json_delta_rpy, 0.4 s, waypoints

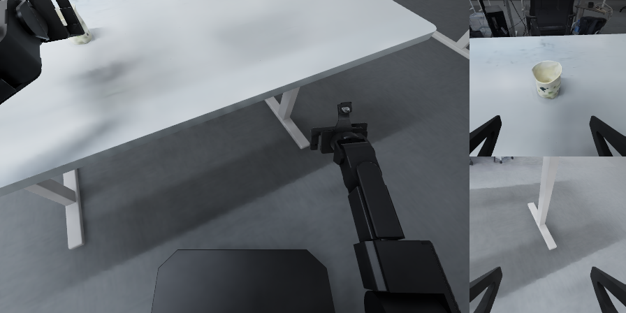R 605 -268 -161, 84 -8 -53, 1 -99 16, 99. L 688 423 114, 86 33 -39, 35 -94 -1, 99. Base. Camera 219 23 353, 49 0 -87, 0 -100 0

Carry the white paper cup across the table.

{"right": {"position": {"x": -0.1, "y": -0.1, "z": 0.0}}, "left": {"position": {"x": 89.1, "y": 24.0, "z": -58.6}, "rotation": {"roll": 0.1, "pitch": 0.0, "yaw": -0.3}}}
